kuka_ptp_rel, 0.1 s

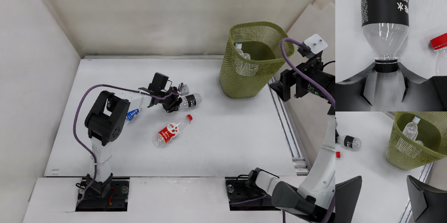R joints -26 65 98 -67 -44 -40, 269 -317 394, 83 36 -42, 49 -84 24, 72. L joints -30 120 77 -5 30 30, 399 -6 24, 24 -72 -65, -95 -32 1, 31. Camera -110 41 852, 50 0 -87, -1 -100 0

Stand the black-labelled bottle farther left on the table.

R: GRIP(72.7)
L: PTP_REL {A1 0.19, A2 -0.65, A3 2.02, A4 -4.54, A5 -1.44, A6 2.19}
L: GRIP(0.0)
